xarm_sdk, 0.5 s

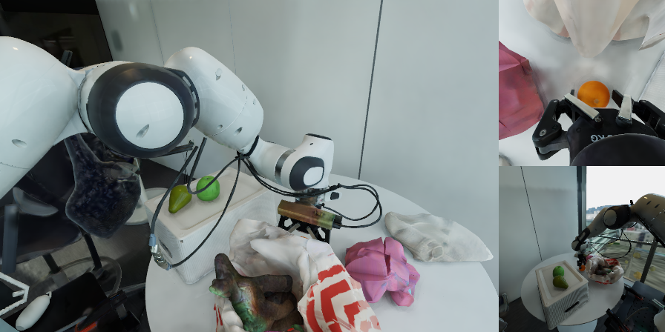R 665 -67 42, -20 1 -98, -33 94 8, 88. Camera 196 -383 596, 61 67 -43, 71 -70 -8
arm.set_servo_cartesian([664.8, -66.5, 41.9, 175.4, -10.9, -160.1])
arm.set_gripper_position(849)

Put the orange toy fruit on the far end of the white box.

arm.set_servo_cartesian([673.4, -66.4, 27.2, 176.6, -9.6, -160.3])
arm.set_gripper_position(298)
